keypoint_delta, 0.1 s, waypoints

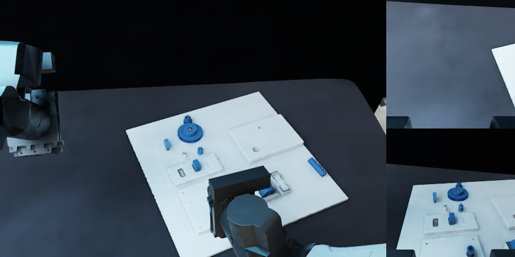R 53 632 414, -29 26 92, 95 0 30, 22. L -251 520 444, -12 76 64, 99 1 17, 23. Camera 709, 1 72 69, 100 -1 0

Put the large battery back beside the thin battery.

R500500500505500501496500499 L475477485508482518517485524
